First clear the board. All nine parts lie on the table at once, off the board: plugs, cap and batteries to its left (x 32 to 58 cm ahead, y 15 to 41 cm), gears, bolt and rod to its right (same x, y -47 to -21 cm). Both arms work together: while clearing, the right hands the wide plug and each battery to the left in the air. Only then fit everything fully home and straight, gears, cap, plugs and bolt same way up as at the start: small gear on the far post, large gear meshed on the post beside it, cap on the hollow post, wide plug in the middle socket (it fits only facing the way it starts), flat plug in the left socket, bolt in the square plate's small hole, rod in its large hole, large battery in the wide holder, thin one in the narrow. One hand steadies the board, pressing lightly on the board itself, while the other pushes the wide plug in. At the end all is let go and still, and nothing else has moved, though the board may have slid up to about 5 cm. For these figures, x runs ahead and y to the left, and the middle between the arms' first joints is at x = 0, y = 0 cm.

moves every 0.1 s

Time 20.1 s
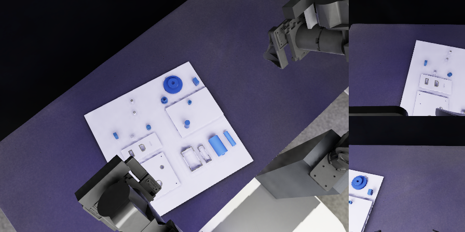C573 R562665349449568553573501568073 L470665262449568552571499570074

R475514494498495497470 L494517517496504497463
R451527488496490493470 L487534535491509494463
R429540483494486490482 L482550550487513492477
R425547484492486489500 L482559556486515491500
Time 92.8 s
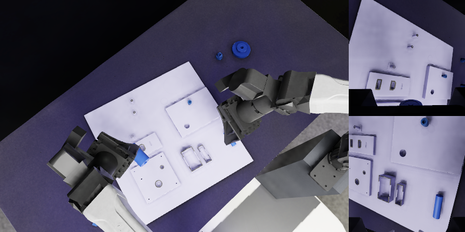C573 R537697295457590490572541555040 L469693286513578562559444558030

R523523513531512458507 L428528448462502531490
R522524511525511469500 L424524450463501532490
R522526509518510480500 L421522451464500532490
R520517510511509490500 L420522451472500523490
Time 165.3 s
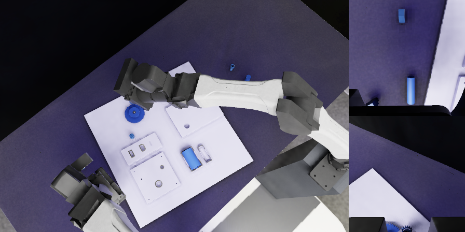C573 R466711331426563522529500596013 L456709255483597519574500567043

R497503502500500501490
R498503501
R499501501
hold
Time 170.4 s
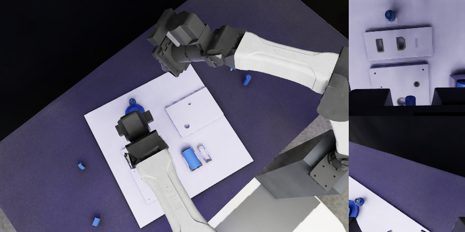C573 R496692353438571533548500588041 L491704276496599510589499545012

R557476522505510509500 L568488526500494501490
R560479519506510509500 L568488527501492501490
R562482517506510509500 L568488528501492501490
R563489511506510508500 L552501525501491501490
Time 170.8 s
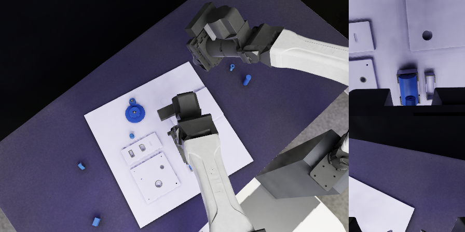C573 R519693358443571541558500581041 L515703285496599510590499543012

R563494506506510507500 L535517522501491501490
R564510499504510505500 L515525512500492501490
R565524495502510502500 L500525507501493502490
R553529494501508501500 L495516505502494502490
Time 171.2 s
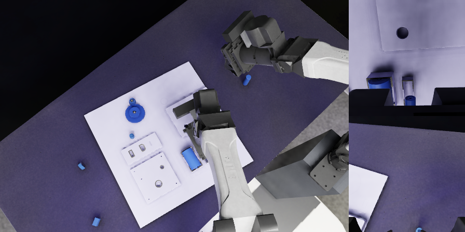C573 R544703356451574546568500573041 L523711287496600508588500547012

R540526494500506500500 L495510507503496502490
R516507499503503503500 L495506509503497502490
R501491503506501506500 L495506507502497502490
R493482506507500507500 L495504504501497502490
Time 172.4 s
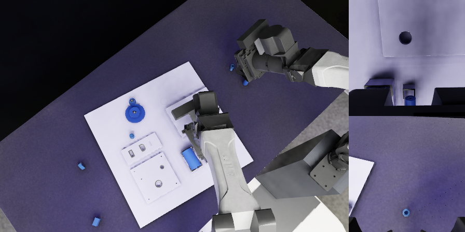C573 R551707356451572549571500570041 L522714288494599509587501550012

L499498502
L499498502
L499498502
L499498502
L499498502
L500498501
hold
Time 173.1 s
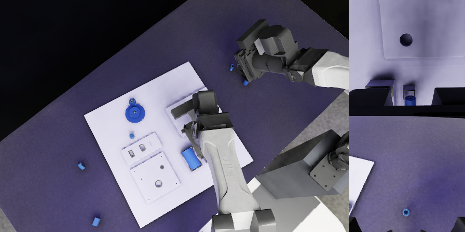C573 R551707356451572549571500571041 L521713289493599510587501550012

hold
hold
L500500500
L499500500
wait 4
L500503498
L500505498498500499490
L500508497
L500510497497500499490
L501508497
L502505498
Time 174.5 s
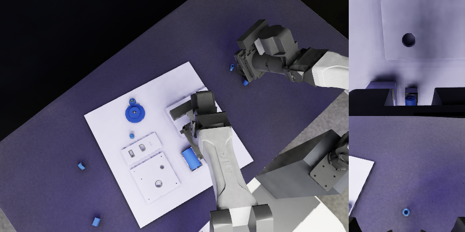C573 R551707356451572549571500571041 L521715289493599508586502551012

L502503498
L501502499
L501502499
L502502499
L501502499
L501502499
L501502499
L501502499
L501502499
L501502498
L500502498
L500501498
hold
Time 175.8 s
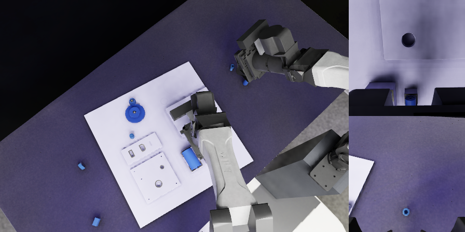C573 R551707356451573549571500571041 L521716289494600508586501551012

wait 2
L499500500
L498500502
L498500503501500500490
L497500505502500500490
L496499506503499501490
L494499508503499501490
L494499508503499501490
L495499508503499500490
L495499507503499501490
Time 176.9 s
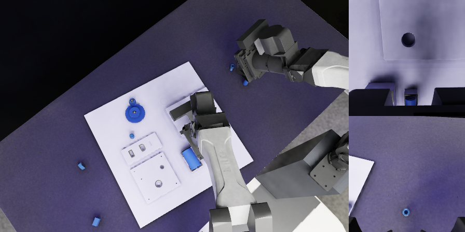C573 R551707356451573549571500571041 L521716289495600508586501551012

L495499507503499501490
L495499507503499501490
L495499507503499501490
L496499507503500501490
L496499506
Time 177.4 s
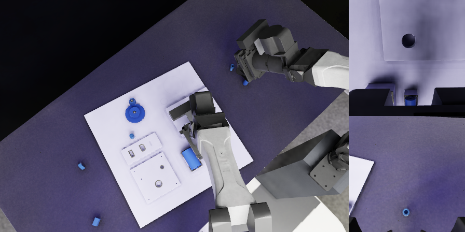C573 R551707356451573549571500571041 L521716289495600508586500551012

L496499506
L496499506
L496499506
L496499506
L496499506
L496499505
L497499505
L497499504
L497499504
L497500504503500502490
L498500504504500503490
L498500504506500504490
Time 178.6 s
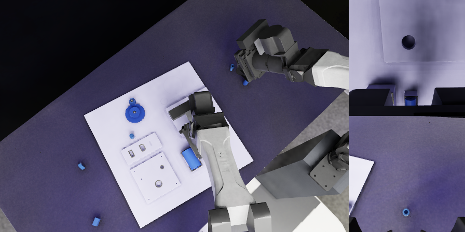C573 R551707356451573549571500571041 L521716289495599509586499551012

L498501503507500505490
R494507506 L498501503507500505490
R488514512 L498501503507500506490
R485518515 L498502503507500506490
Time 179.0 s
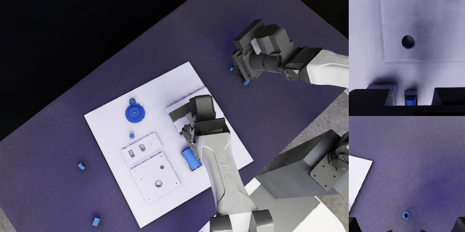C573 R550709357452574548571500571041 L521716289495599514586498551012

R484516516 L498502503507500507490
R487510514502500503500 L498502503506500507490
R487505513503500504500 L498503503506500507490
R490501510503500504500 L499503502505500506490
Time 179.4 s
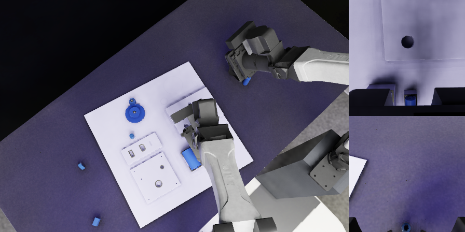C573 R547716360454575547571500571041 L521716289492598519587498550012

R491500508503500503500 L500504501504500505490
R493498506503500503500 L500504501502500505490
R494497505503500503500 L500504501502500504490
R496497504502500503500 L500504501501500504490
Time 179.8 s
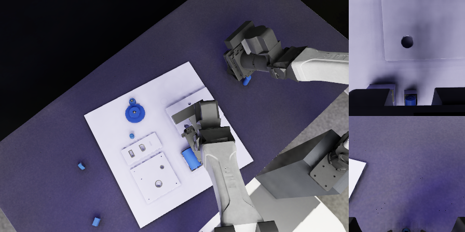C573 R546716361453574547571500571041 L521716289490597521587498549012

R497497503502500502500 L500504501501499503490
R498498502 L500504501501499503490
R497498502 L500504501501499503490
R498498502 L500504501501499503490
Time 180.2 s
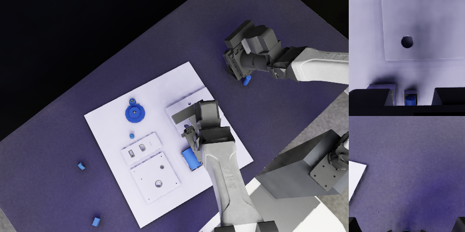C573 R545716362452573548571500571041 L521716289490597521587498549012

L500504501501499503490
L500504501501499503490
L500504501501499503490
L500504501501499503490
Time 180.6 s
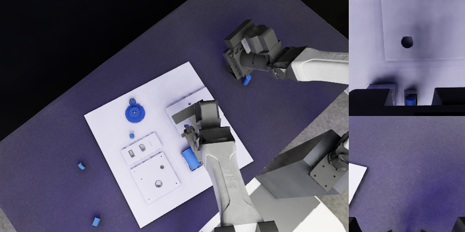C573 R545715362451572549571500571041 L521716289490597521587498549012

R501501499 L500504501501499503490
R501501499 L500504501501499503490
R501502499 L500504501501499503490
R501501499 L500504501501499503490
R501501499 L500504501501499503490
R501501499 L500504501501499503490
R501501499 L500504501501499503490
R501501499 L500504501501499503490
R501501499 L500504501501499503490
R501501499 L500504501501499503490
R501501499 L500504501501499503490
R501501499 L500504501501499503490
R501501499 L500504501501499503490
L500504501501499503490
R501501499500500500460 L500504501501499503490
R501501499500500500460 L500504501501499503490
R501501499500500500474 L500504501501499503490
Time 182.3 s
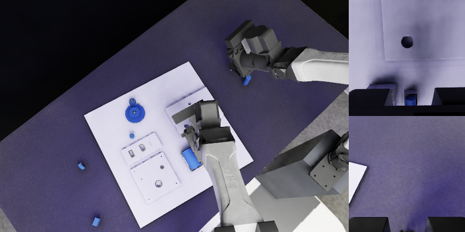C573 R545716362451573549571500571009 L521716289490597521587498549012

R500500500500500500491 L500504501501499503490
R500500500500500500491 L500504501501499503490
R500500500500500500491 L500504501501499503490
L500504501501499503490
L500504501501499503490
L500504501501499503490
L500504501501499503490
L500504501501499503490
L500504501501499503490
L500504501501499503490
L500504501501499503490
L499503502501499503490
L498503504501499503490
L498502505501499503490
L497502506501499503490
L498502505501499503490
L499502503501500503490
L500503502501500502519
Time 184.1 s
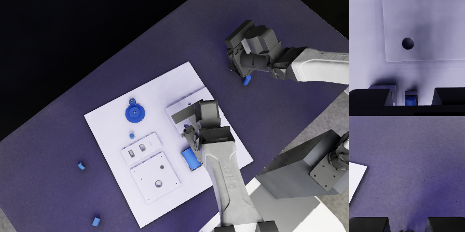C573 R545716362451573549571500571009 L520716290489597521587499550012

L500503502501500502519
L500503502501500502519
L503503494
L508496487494501499500
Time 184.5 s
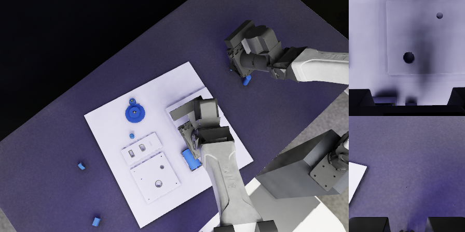C573 R545716362451573549571500571009 L518716294485595527586499551031

L510488485493501498500
L509480484494501498500
L509473485495501498500
R500480500 L509468485496501498500
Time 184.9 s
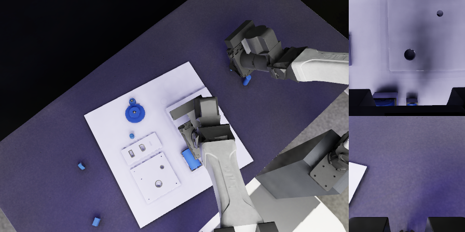C573 R545716362451573549571500571009 L518713292486596524586500551031

R500461500 L508462486496500498500
R493447490499495498491 L495454487500499500506
R483436483500490498491 L482451486502497501506
R468451461499479494491 L457462481505493503500
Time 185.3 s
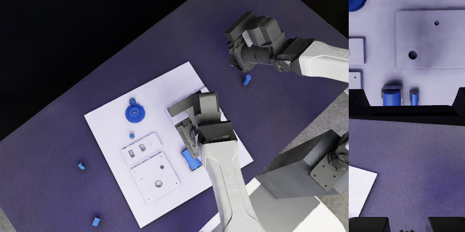C573 R542703360450573547568499574009 L515703292484595526585500552037

R460474439495469487491 L435475478507490505500
R458495424492462482491 L423487478508488507500
R458505420491460479491 L423495480509489508500
R461509423491460478491 L426496485507495506500
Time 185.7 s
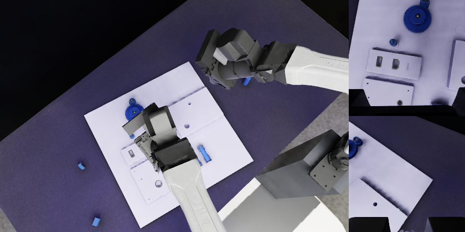C573 R524697338447581524535496594009 L488700285472591529575502567037

R463508425492460478491 L427494490506500504500
R463503426493467482491 L426492493504504502500
R464501427494474485491 L427494497503506500500
R464500427496484490491 L430497498502508498500
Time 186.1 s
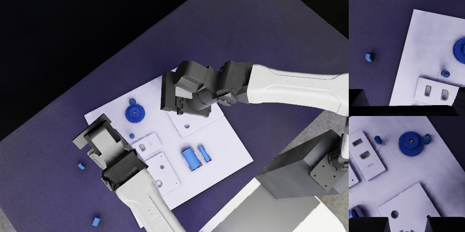C573 R510699317455589504504497600009 L462699281465589530570504571037

R462500429497492493491 L433498496501509497500
R461500430498498495491 L437502494501509496500
R458500434498502496491 L443506492500508495500
R463508444499505497491 L471519494499508494500
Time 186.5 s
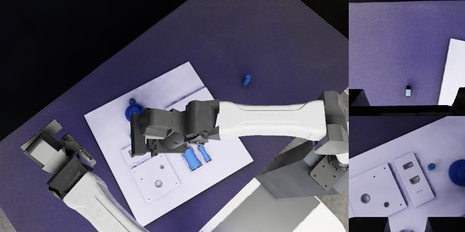C573 R492699289457590496491501600009 L431700278462587533571505571037

R469517453500506497491 L496530498498508493500
R487527474500506495491 L516525501498507492500
R497531491501505495491 L520516508500507493500
R503525504501505496491 L517508509501506494500
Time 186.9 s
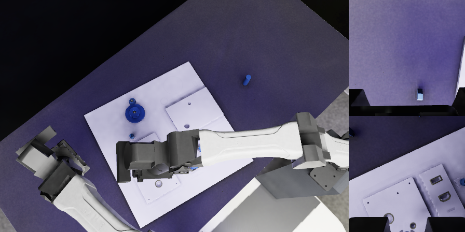C573 R488706277460592496493502600009 L428706275465588531573505569037

R500519508501504499491 L515504508502505495500
R496513507501503501491 L515504507501504495500
R494509506501502502491 L516505507501504495500
R494503505501502503491 L515505505501503495500
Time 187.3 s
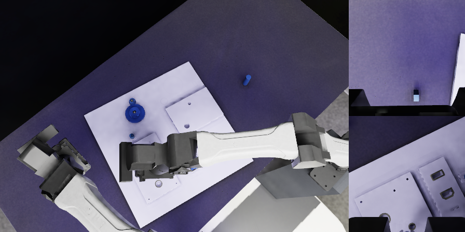C573 R489710277462592497494501600009 L430706277467588533574503567037

R494502505501502503491 L512504503500502496500
R496501505 L506501500
R495497505 L503499498
R495495505 L501499497
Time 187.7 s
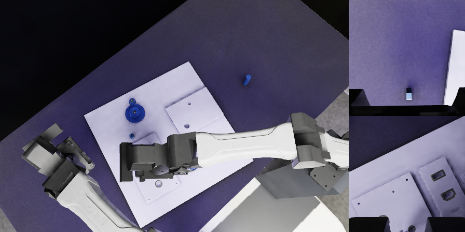C573 R488712278462592497494501600009 L432707278470589534576500565037

R495495505 L500499497
R496495504 L500499498
R497496503 L499498499
R497496502 L499498499
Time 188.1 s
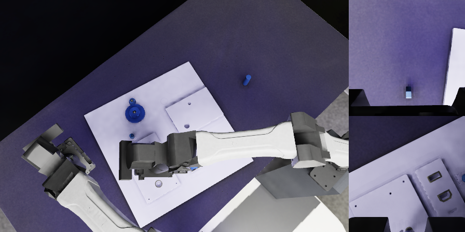C573 R488712279461592498496500600009 L433707277471590534576500565037

R498496500 L498498499
R499496500 L498498500
R499496499 L498498500
R499496499 L498498500
R499496499 L498498500
R499496500 L498498500
R499497499 L499498500
R499497500 L499498500
R499497499 L499498500
R499497499 L499498500
R499497500 L499498500
R500498500 L499498500
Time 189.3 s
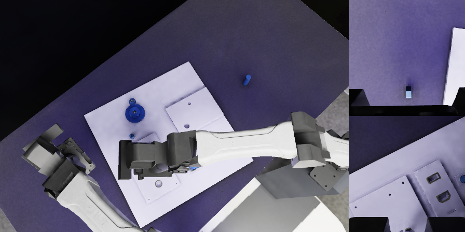C573 R487711279460592498496500600009 L433707277471590534576500565037

L499498500
L499498501
hold
L499498501
R502500501
R503500502500500498491
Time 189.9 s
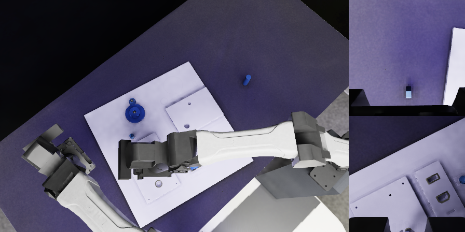C573 R487710279459591498496500600009 L433707277471590534576500565037

R503501502
R503502502
R502503502
R502503502
